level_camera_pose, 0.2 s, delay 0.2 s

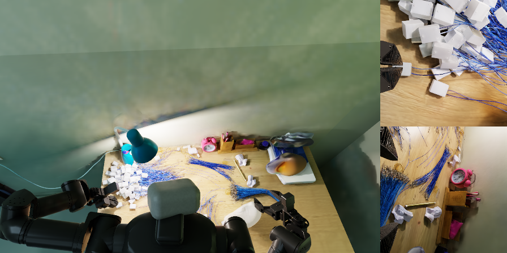R 401 1167 371, -33 58 74, 92 2 39, 92. L -383 1342 366, 31 94 13, 39 0 -92, 0. Camera 1388, 2 83 56, 100 -3 0
R600792343467558574592502539092 L404835342531594513539500408000

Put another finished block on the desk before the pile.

L404835342532594513539500408033
